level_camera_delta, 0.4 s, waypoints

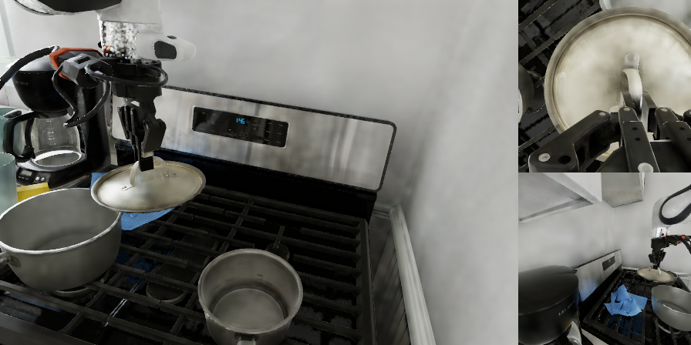R -175 243 516, 3 100 -2, -65 3 76, 13. Camera 474, 4 43 90, 100 -10 0

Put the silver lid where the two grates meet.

R568506530501499503488
